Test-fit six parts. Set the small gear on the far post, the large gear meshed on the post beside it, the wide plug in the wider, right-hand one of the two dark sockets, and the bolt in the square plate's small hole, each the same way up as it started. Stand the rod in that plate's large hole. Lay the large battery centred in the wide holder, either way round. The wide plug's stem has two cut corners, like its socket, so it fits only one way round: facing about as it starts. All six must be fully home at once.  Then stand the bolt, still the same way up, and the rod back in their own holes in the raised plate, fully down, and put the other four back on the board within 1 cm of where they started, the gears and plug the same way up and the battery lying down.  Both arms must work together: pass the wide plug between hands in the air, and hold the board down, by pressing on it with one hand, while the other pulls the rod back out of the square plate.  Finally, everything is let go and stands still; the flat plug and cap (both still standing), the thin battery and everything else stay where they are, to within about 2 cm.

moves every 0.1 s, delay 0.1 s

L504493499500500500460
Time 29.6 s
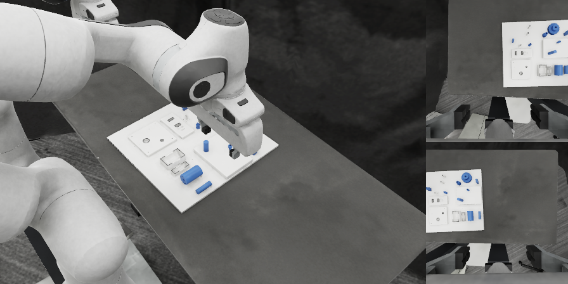C546 R503660402499600501564501423079e415575328 L421662497498600499565501424078e335575423

L509487499500500500460
L524488497500500500474
L535496495500500500495
L552503494499500501512
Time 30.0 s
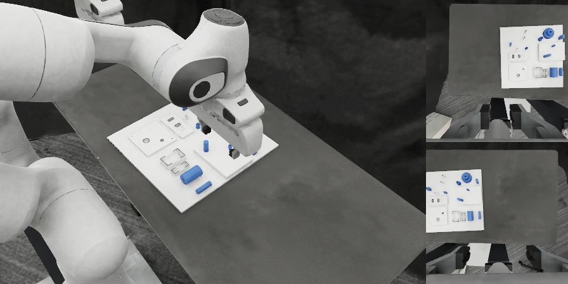C546 R503660402499600501564501423078e415575328 L426658497498600499565501424031e337574425

L560502494
L565499494
L564499494
L562500494
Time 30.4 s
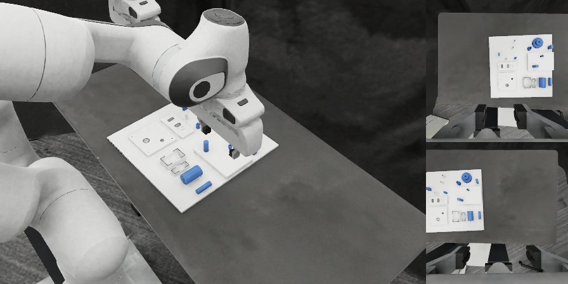C546 R503660402499600501564501423078e415575328 L451659494498600499565501424035e353569437

L563500494500499499500
L563500493
L563500494
L559500494
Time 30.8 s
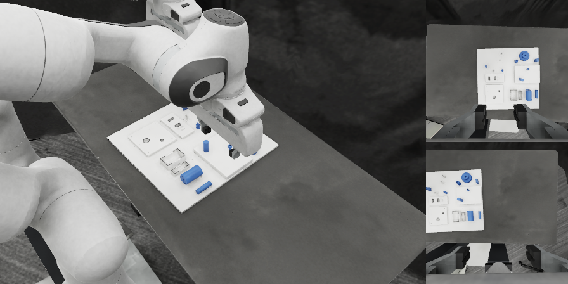C546 R503660402499600501564501423078e415575328 L476659491499600499566499425035e371569447

L556500495
L544510496
L536521497
L522540499
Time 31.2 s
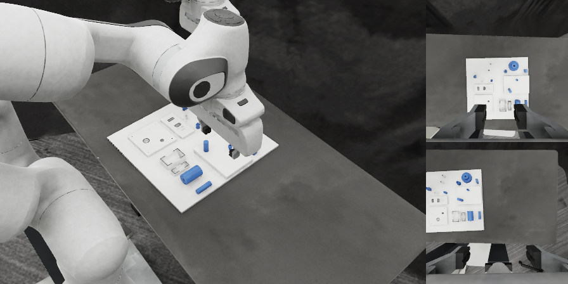C546 R503660402499600501564501423078e415575328 L497661488499600499566500425035e388574456

L515550500
L510558499
L511560499501500499500
L512561499
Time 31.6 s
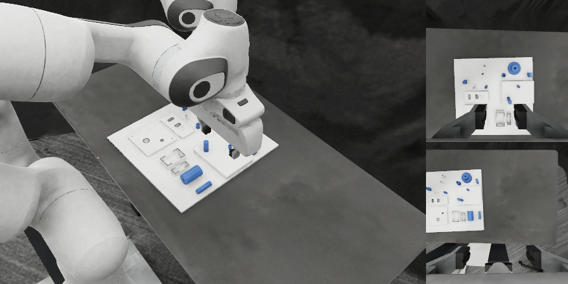C546 R503660402499600501564501423078e415575328 L503682488498600498566500425035e399580462

L512562500
L512561500
L513560500
L511552500
